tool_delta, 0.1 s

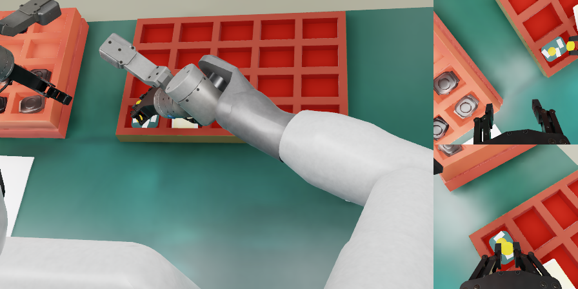R -276 793 477, -58 71 40, 57 0 82, 17. L -426 732 482, 15 97 21, 82 0 -57, 59. Camera 874, -15 89 43, 99 16 0

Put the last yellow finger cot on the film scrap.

R491500508500500500497 L500500500500500500501
